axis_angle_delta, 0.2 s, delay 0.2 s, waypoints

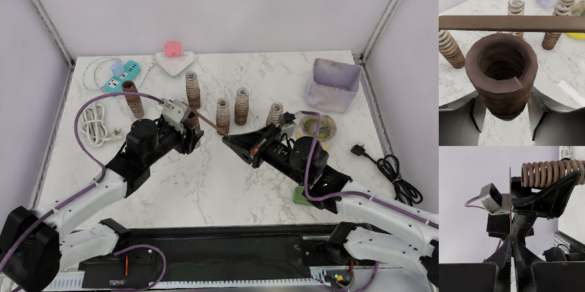R 205 0 288, 63 77 -2, -1 -1 -100, 3. L 300 101 188, 76 -61 -22, -63 -78 0, 47. Camera -184 15 936, 49 1 -87, 2 -100 -1

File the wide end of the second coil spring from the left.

right position: -0.2 0.1 -1.3; rotation: -0.40 0.07 -0.91 0.4; gripper: 0.0
left position: 0.0 0.0 0.0; rotation: 0.51 0.82 -0.25 0.5; gripper: 0.3
